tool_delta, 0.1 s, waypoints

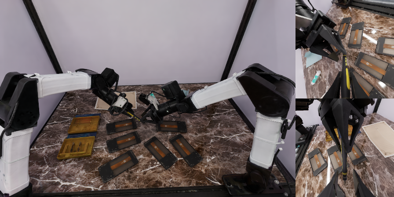R -28 505 480, -86 51 5, 13 13 98, 32. L -87 485 489, 70 70 -13, -55 42 -72, 15. Camera 622, -1 63 78, 100 1 0

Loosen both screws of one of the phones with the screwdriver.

R477477509510495495540 L517535485493493504485
